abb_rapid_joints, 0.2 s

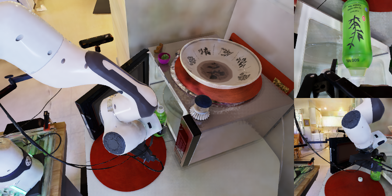R joints 1 14 -4 -136 101 143 -141, 570 57 170, 53 56 -64, -72 69 0, 88. Camera 414 -394 851, 17 64 -74, 97 -26 0
MoveAbsJ [0.8,13.5,-4.0,-136.3,101.2,142.9,-140.8], vmax, fine, tool0;
g_MoveTo 87.8;

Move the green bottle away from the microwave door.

MoveAbsJ [1.4,18.0,-2.7,-132.5,104.1,143.8,-142.3], vmax, fine, tool0;
g_MoveTo 87.6;
